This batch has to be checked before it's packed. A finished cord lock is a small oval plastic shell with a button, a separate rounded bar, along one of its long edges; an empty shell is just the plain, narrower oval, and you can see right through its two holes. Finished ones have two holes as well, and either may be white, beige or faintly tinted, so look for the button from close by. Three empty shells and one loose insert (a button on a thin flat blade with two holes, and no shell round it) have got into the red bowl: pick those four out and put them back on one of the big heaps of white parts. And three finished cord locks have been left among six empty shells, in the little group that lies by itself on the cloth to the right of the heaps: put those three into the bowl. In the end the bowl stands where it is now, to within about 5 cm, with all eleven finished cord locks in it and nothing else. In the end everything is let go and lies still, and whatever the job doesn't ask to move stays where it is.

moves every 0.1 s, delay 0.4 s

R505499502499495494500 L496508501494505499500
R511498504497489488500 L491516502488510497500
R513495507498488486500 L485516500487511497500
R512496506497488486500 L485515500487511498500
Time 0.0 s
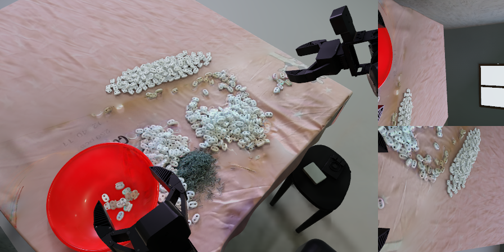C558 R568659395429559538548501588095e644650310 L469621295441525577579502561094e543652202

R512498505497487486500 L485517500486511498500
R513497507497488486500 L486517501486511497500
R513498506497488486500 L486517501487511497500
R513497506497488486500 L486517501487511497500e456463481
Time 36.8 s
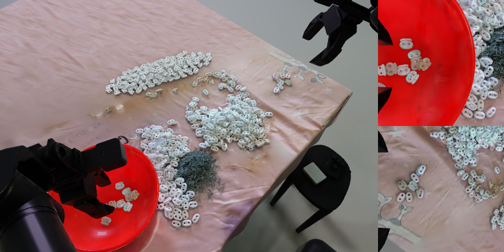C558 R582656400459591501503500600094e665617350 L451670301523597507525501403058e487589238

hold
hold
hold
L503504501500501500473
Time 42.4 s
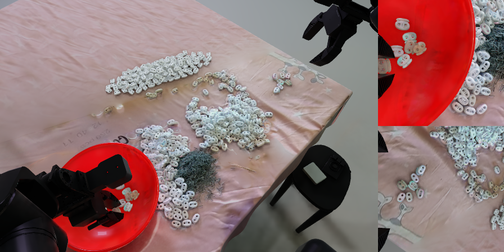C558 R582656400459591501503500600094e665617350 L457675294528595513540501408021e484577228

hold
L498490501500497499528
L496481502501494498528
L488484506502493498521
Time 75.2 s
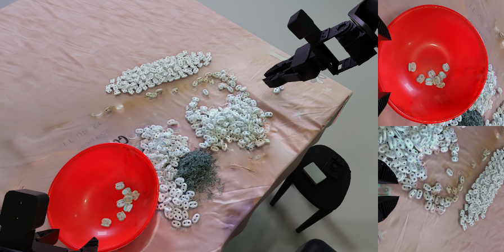C558 R553661382441578522537502593017e667592360 L444650276511587549598500479069e487575181

R474496477501492501500
R475497477501492501500
R475497476500492501500
R476498476500492500500
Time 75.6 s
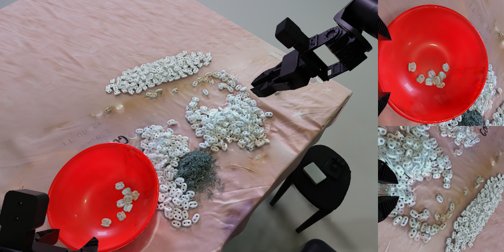C558 R541658371437577514524502597017e659597362 L444650276511587549598500479069e487575181

R476498477500492500500
R475498476500492501500
R476499477500493501500
R476499476500492500500
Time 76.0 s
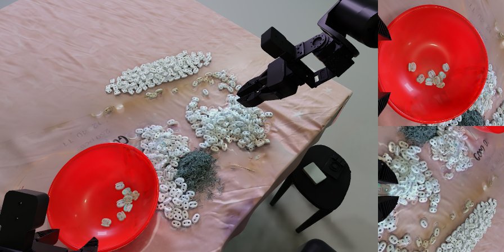C558 R531657361435576507513501599017e649601363 L444650276511587549598500479069e487575181

R476499476501492500500
R475498476501492500500e472510496
R476499476500492500500
R475497477500493501500
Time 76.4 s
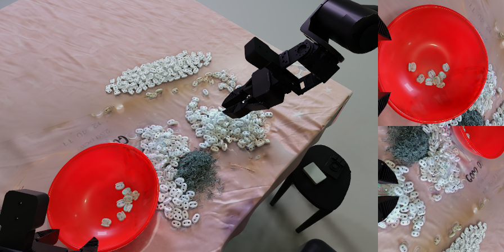C558 R520655351434575500501502600017e639605363 L444650276511587549598500479069e487575181

R476498477501493501500
R476499476500492500500
R476500477500492500500
R476499477501492500500
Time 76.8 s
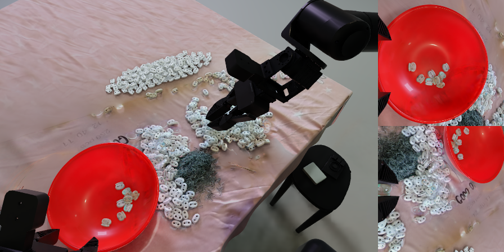C558 R511654342433574493491501600017e628607362 L444650276511587549598500479069e487575181

R476500476501492500500
R476500477501495500500e471505487
R476501477e469507484
R475501475500499498500
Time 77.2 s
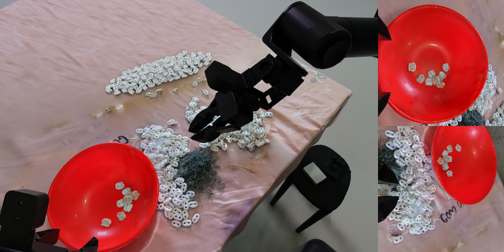C558 R499653331434573485478501598017e616607359 L444650276511587549598500479069e487575181

R476502477
R475501477501500498500
R476503477501500497500
R476506478500500497500
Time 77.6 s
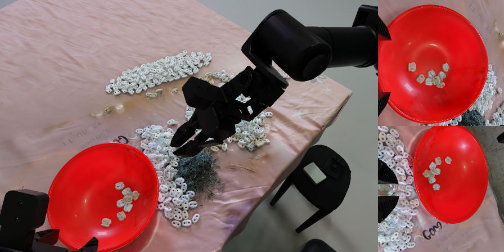C558 R490652322434573483474500597017e605608355 L444650276511587549598500479069e487575181

R476510481
R477518485
R478524488
R483528494
